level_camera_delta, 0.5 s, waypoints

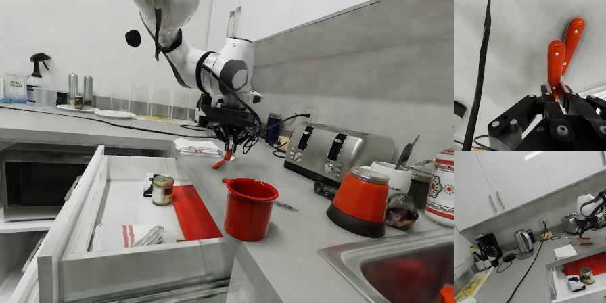R 38 166 750, 9 94 34, -98 1 21, 15. Camera 222, 4 23 97, 99 -16 0

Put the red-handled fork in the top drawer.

R484480484500501502485
